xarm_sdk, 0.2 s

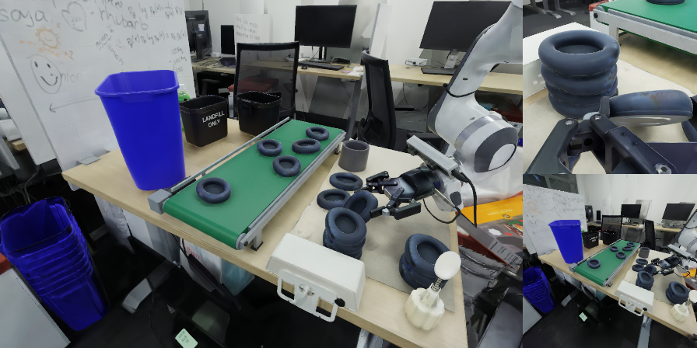R 474 2 68, 37 87 -32, 93 -38 3, 74. Camera 180 481 465, 72 -45 -53, -53 -85 0
arm.set_servo_cartesian([474.4, 2.1, 68.4, 174.9, -71.3, 72.7])
arm.set_gripper_position(712)

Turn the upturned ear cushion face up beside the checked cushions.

arm.set_servo_cartesian([476.7, 1.9, 67.2, 179.7, -71.6, 68.2])
arm.set_gripper_position(523)
